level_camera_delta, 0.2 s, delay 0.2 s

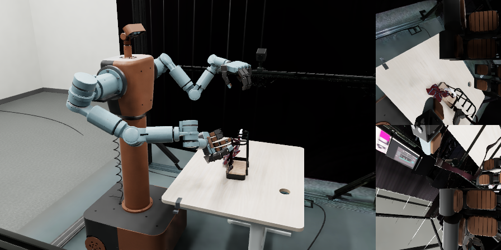R 201 579 1317, 94 -30 -17, -18 0 -98, 85, tips -70 -61 115, -102 -167 116, -72 -168 115, -14 -82 62, 5 -92 54. L 273 379 1663, 0 100 1, 83 0 -55, 77, tips -76 68 113, -90 155 115, -66 168 113, -12 82 60, 8 92 52. Camera 766, 0 34 94, 100 0 0

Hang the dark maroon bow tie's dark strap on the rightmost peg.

R509525500502509498492t501500500i501501500m500500500r500500500l500500501 L500500500500500500503t500500500i500500500m500500500r500500500l500500501
